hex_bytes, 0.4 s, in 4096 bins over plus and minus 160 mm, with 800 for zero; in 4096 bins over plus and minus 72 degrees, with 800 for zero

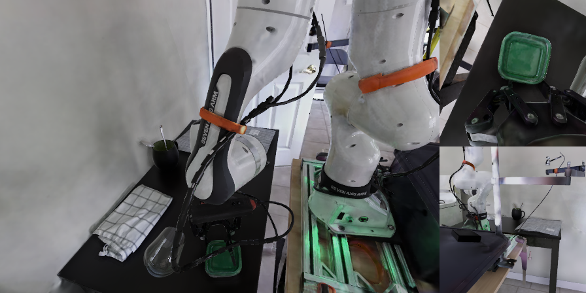R -24 550 340, 4 97 -25, -99 0 -17, 60. Camera 572, -2 56 83, 100 3 0

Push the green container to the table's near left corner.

7FD80880080080080051D
